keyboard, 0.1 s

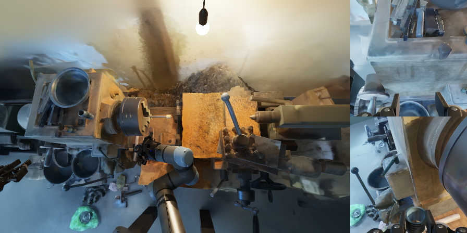R -287 870 49, -81 57 14, 29 19 94, 29. L -719 678 -15, 4 78 63, 100 -1 -4, 50. Camera 1051, -11 97 24, 99 11 0

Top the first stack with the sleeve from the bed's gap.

R> a12 r23 w13 i2 j1 x29 L> a4 f1 s3 k1
